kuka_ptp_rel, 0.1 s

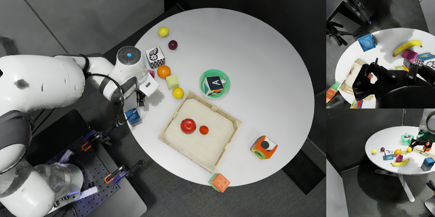R joints 13 11 -3 -140 2 153 46, 487 87 143, 3 1 -100, 59 81 3, 88. Camera 340 -255 1063, 18 24 -95, 78 -63 -1

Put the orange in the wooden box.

PTP_REL {A1 0.33, A2 1.51, A3 -0.12, A4 2.29, A5 0.13, A6 -0.83, A7 2.00}
GRIP(87.7)
